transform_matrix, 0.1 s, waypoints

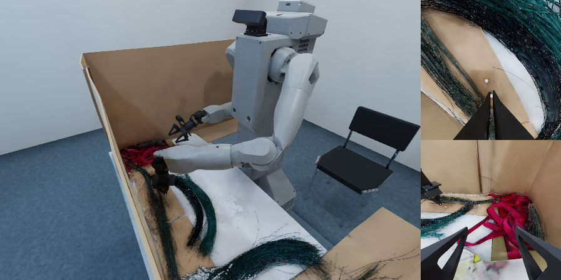R 444 -246 133, 93 1 -37, 1 -100 0, 89. L 637 33 33, -1 -3 -100, -84 55 -1, 4. Camera 850 728 821, -47 -68 -56, -82 57 0
right matrix: 0.375 0.005 0.927 0.444 -0.002 -1.000 0.007 -0.246 0.927 -0.005 -0.374 0.133; gripper: 0.089
left matrix: -0.548 -0.836 -0.007 0.637 -0.836 0.548 -0.030 0.033 0.029 -0.010 -1.000 0.033; gripper: 0.004

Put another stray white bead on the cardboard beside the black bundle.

right matrix: 0.375 0.005 0.927 0.443 -0.002 -1.000 0.007 -0.246 0.927 -0.005 -0.375 0.133
left matrix: -0.545 -0.839 -0.009 0.636 -0.838 0.545 -0.038 0.036 0.037 -0.014 -0.999 0.019; gripper: 0.000
